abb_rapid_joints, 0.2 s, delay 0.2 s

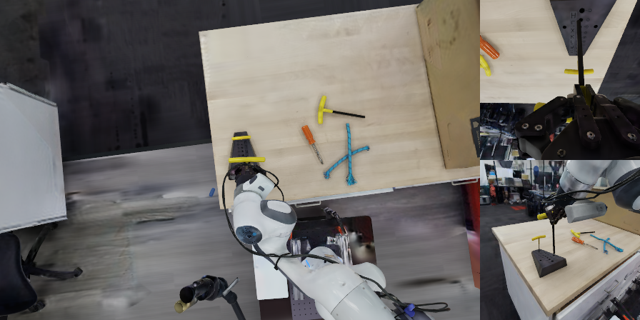R joints 28 -12 11 -137 -43 145 72, 475 308 233, 60 -6 -80, 6 100 -3, 12. Camera 416 339 1271, 7 -1 -100, -9 -100 0
MoveAbsJ [27.9,-11.8,11.0,-137.4,-42.9,145.5,72.4], vmax, fine, tool0;
g_MoveTo 11.7;

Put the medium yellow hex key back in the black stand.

MoveAbsJ [25.6,-11.7,12.5,-140.4,-57.1,152.3,83.5], vmax, fine, tool0;
g_MoveTo 0.3;
